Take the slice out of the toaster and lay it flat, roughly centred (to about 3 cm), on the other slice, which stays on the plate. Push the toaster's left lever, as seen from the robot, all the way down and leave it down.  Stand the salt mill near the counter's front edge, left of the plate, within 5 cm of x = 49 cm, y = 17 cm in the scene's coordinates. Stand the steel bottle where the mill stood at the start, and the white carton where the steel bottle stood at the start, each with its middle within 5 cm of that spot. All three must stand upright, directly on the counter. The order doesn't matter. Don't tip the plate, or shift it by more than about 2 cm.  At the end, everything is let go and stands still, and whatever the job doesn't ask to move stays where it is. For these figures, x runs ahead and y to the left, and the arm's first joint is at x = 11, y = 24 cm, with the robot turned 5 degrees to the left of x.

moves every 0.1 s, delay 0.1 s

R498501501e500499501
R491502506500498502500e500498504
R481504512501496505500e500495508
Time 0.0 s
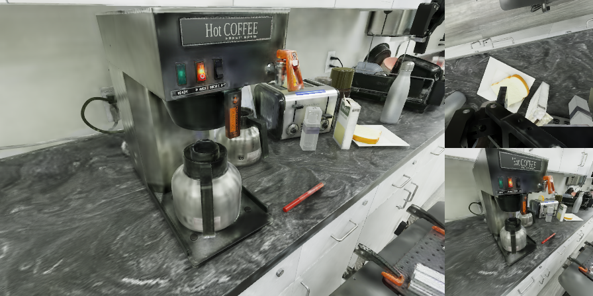C529 R623522394519597515409523465088e658470276

R468507519502493509500e500492514
R455509526502490512500e500489520
R445511531503488515500e500486526
R437512536503487518500e499483532
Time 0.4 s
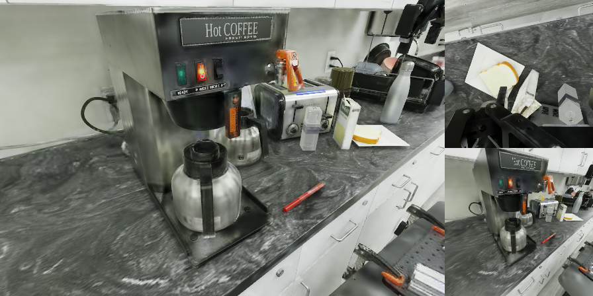C529 R614523400511598519410518460088e658468279

R432512540504487520500e498482537
R428512543505487521500e496481541
R427511546506489522500e493481545
R427510549507490522500e490482547
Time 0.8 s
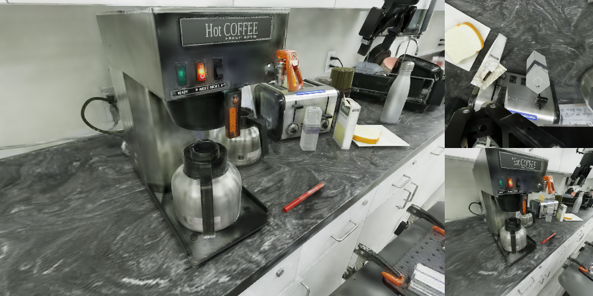C529 R594526412489596525413503450088e656464288

R430510552509493522500e486483549
R436509555510496521500e483485551
R443510557511499520500e480487551
R452511558512501518500e477489551
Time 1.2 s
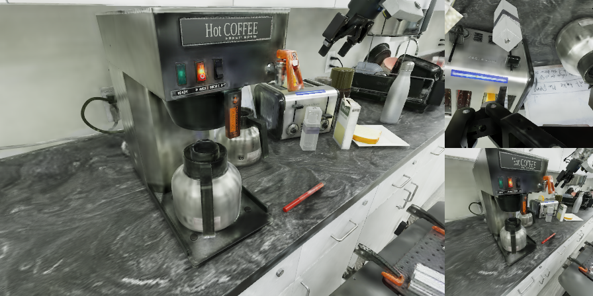C529 R574529426466588533417489445088e653459301

R462512559513504515500e474492550
R472514559514507512500e471495549
R481515557515509509500e469497547
R490517555516510506500e467500544
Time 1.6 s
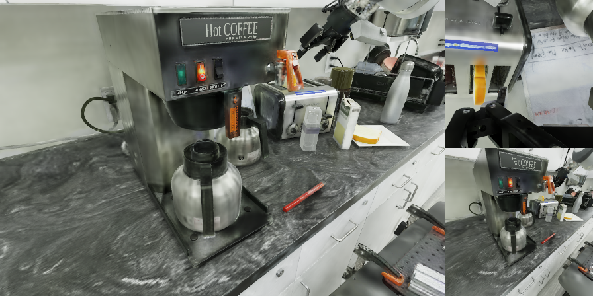C529 R563533442455576546417483448088e646457315

R499518551516512503500e466502541
R507518547515512501500e466504538
R512517541515513498500e467505534
R516514536514512496500e469507530
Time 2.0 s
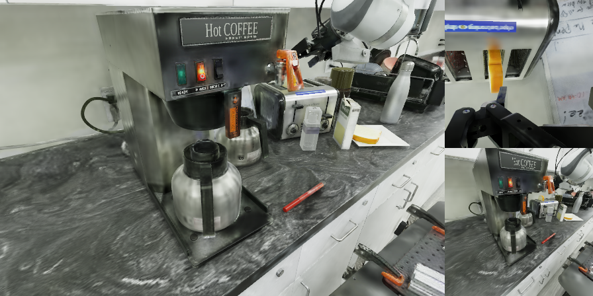C529 R563540456459566563411486457088e637457326

R517512530513511495500e471507526
R517509524512510495500e475507522
R515506519510509495500e478507518
R513504514508507496500e482506513
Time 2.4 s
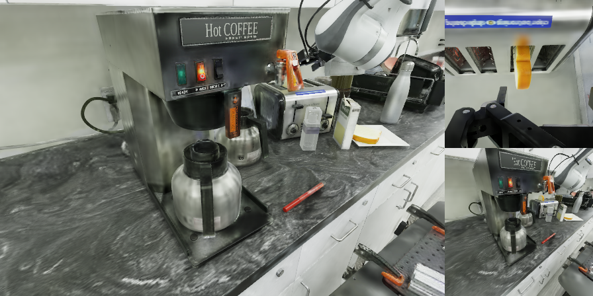C529 R569544463470559575406495466088e629459333

R508501511506505496500e487504509
R504498508504502497500e492503505
R502496506503501498500
R501495505
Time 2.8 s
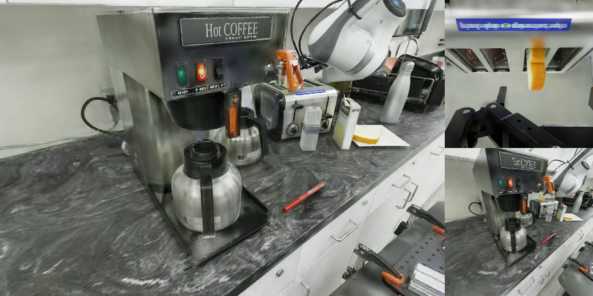C529 R572546465475556579404499471088e626460335

R501495504
R500495504
R500496503
R500498502
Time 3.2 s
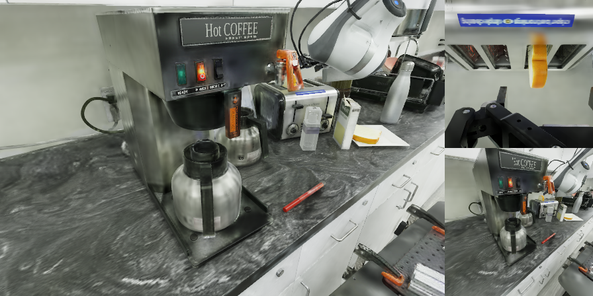C529 R572545466476555580404500471088e625460335

hold
hold
hold
hold
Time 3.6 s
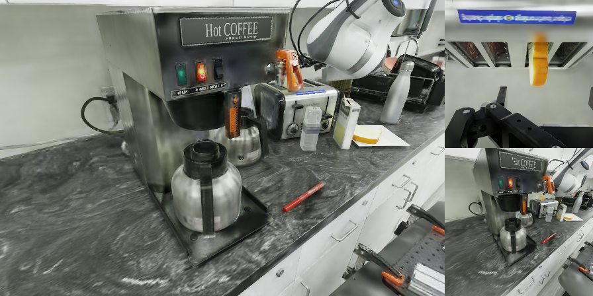C529 R572545466476555580404500471088e625460336

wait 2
R497510510500500500495
R494520521500500500495
R491529530
R491534538499501501483
R490536542499502502483
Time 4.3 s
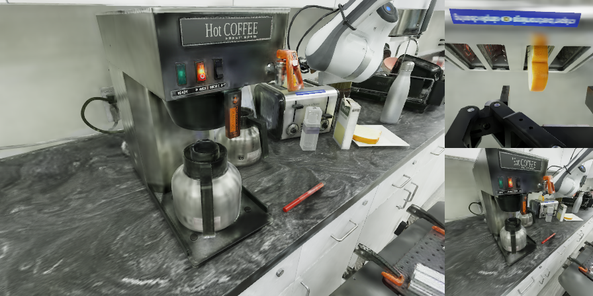C529 R570549471476555580405502470081e622462340

R491526533500502502485
R491517523500501503494
R491511516
R492508512499500503500
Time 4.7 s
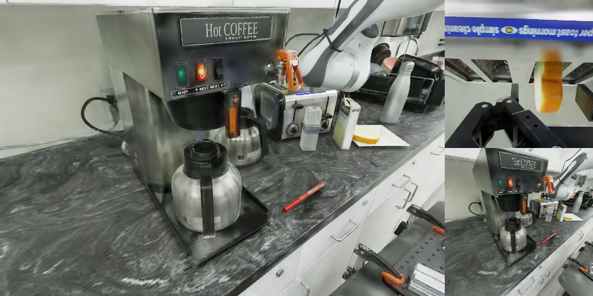C529 R569557479478555580404503471065e616467349

R495505510499500503500
R496505507499500503500
R496504504499500503460
R497504502499500503460
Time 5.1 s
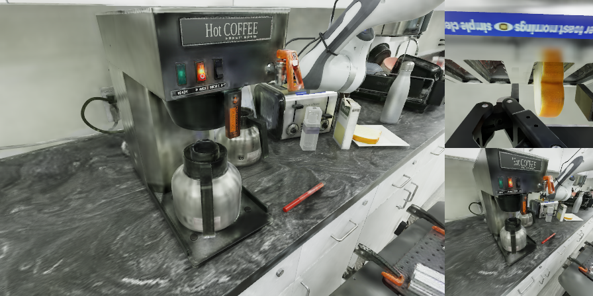C529 R568558482477555581404503471063e614468351

R497503501499500503460
R498503500499500503460
R498503500499500503460
R500502500499500502466
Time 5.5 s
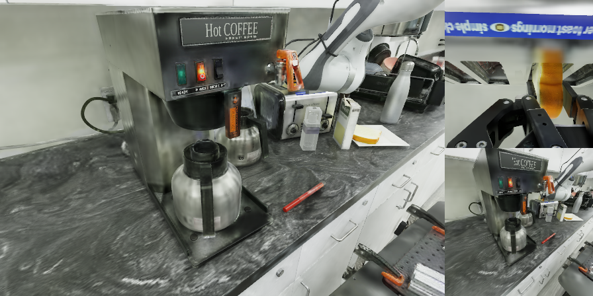C529 R567558483477555580404502471029e614469352

R500502500499500501476
R500502499499500501485
R500502498499500500485
R500502498499500500485
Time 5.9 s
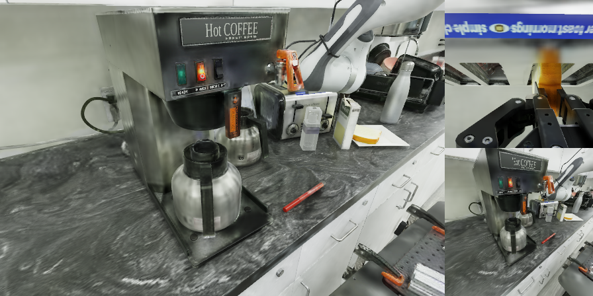C529 R567558483476555580404500472014e615469352

R500502498
R500501498
R500501498
R500501498
R500477496502500500490
R501452494505500501490
R502429489510500503490
R504413485514499504490
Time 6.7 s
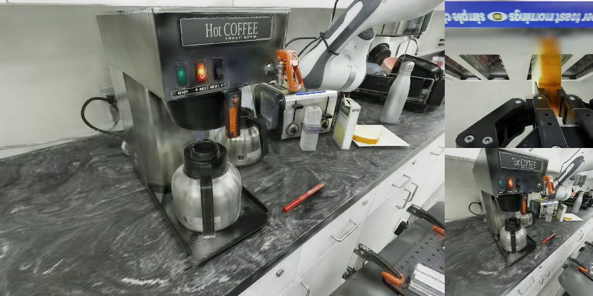C529 R567553483476553582404499472014e616468350

R507430485512499503490
R510454486508500501490
R510477488505500499490
R508490491503501498490
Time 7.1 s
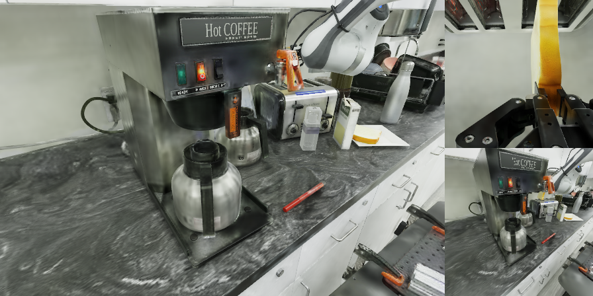C529 R566535481473543586404498471014e621463343

R507495494502501498490
R506495495502501498490
R506493497502500498490
R506493497502500498490
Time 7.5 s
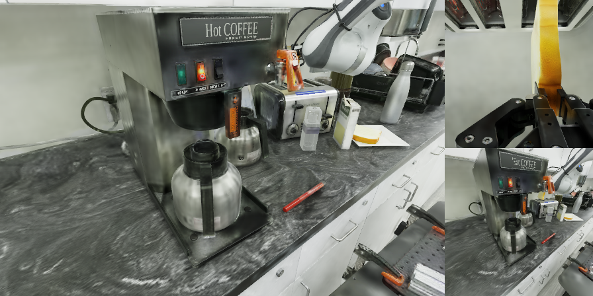C529 R567534480473542586404498471014e621463342

R505494497
R504495497
R502497497
R501499498
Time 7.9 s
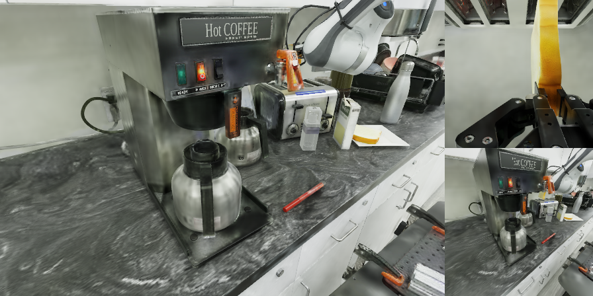C529 R568533479474542587404500471014e622462342

hold
hold
hold
hold
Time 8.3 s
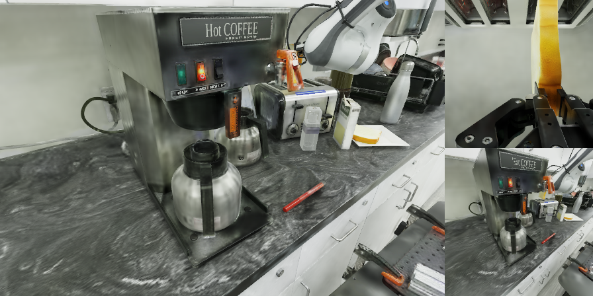C529 R568533479474542587404500471014e622462341

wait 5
R510497491499504504490
R521495481497507508490
R530493472495509512490
R534490465494510514490
R537488460494510515490
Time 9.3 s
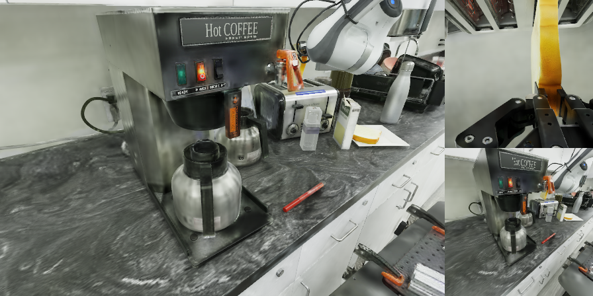C529 R574532476477542588403493478014e625461338

R536488459494510516490
R535489457494510516490
R535489457494510516490
R534489458494509515490
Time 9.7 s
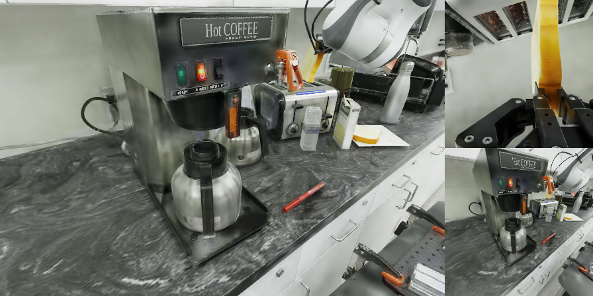C529 R585530466481544588403477491014e634458329

R535489460494508515490
R536490461494508515490
R537491463494507515490
R538493466493505516490
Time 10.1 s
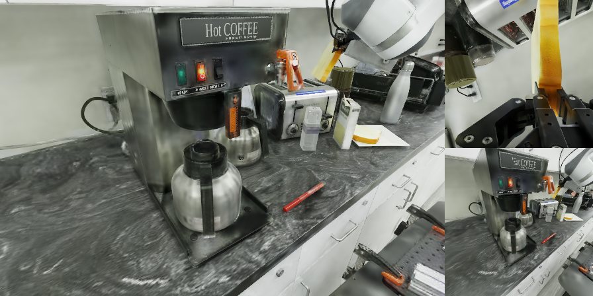C529 R596528456485546587407462504014e643457319

R540495468493504517490e534508445
R541495470493504517490e529511442
R543497472493503518490
R543498474494502519490
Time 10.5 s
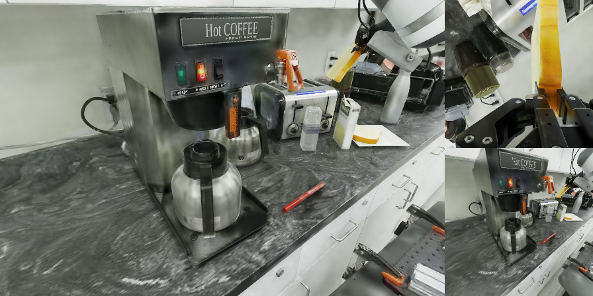C529 R609528448483550585415449514014e652458307

R542499476494501518490
R543502479494500519490e507518443
R545503482494499518490e502518448
R544504484495498518490
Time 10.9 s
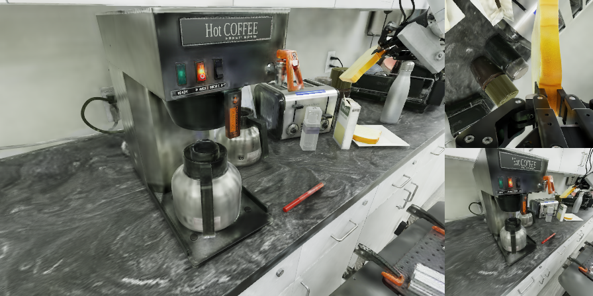C529 R622530443476553581427435520014e657462294

R544506487495497518490
R544508488494497518490e502512474
R544509490494497518490e498508481
R543514494494497517490
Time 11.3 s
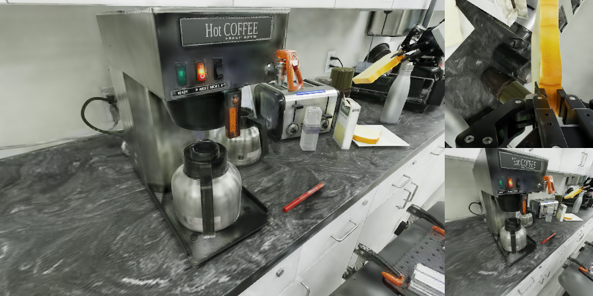C529 R635533439464553577440424524014e659466285

R541520497494498516490
R539523501494498515490
R531530508495498513490
R525536514495499510490
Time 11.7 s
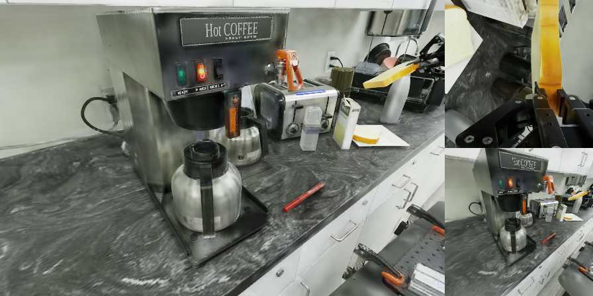C529 R646540437453549573454416527014e661466284

R519540519495500508490
R511543524495501506490
R507544528496501505490
R505544529497501503490
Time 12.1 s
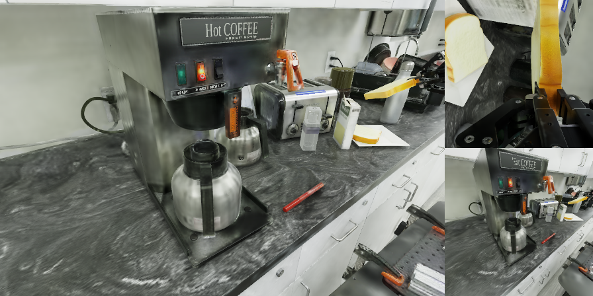C529 R650552438448547571463412530014e663463295

R506545530497502502490
R507546530497502502490
R508546529497502502490
R508546528497502501490
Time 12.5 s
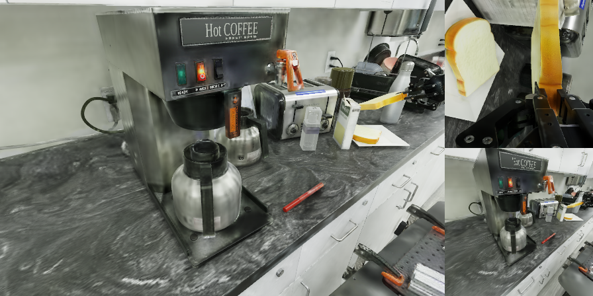C529 R648565443446546571468411533014e661459312

R508543526497502500490
R508539524497501499490
R507533521
R508528519498501499490
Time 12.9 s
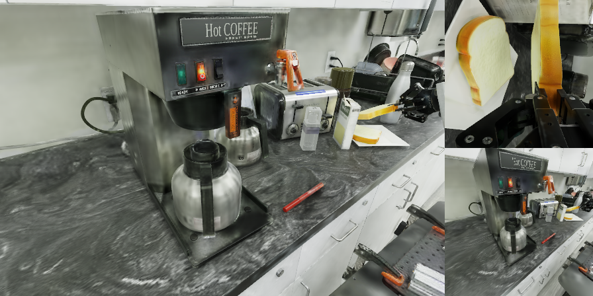C529 R648576447445546570471411536014e651458330

R508519516
R507515513
R505512511
R504510509
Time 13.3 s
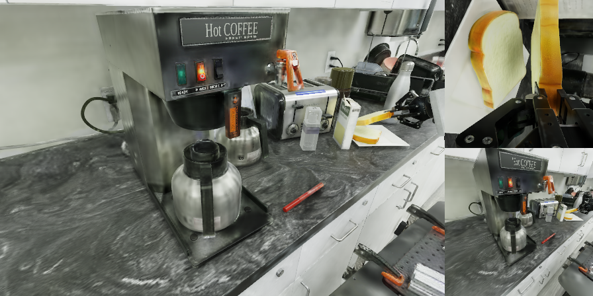C529 R648582449445547569471412537014e645460340

R503510508
R502510508
R501510508
R502508508
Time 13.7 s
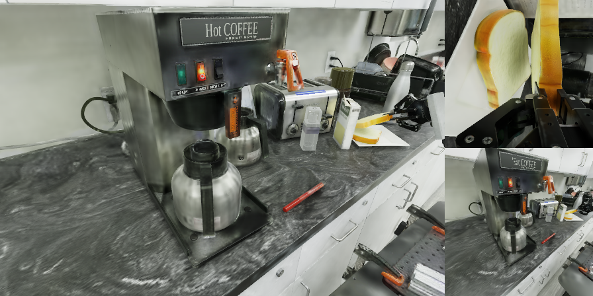C529 R648585449446547570471412537014e642461344

R502506507
R502503507
R502502507
R502501507
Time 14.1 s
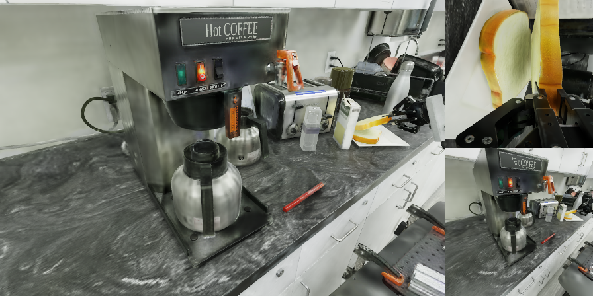C529 R648587449446547569471412537014e641461346

R502501507
R502501506
R502501505
R502501503
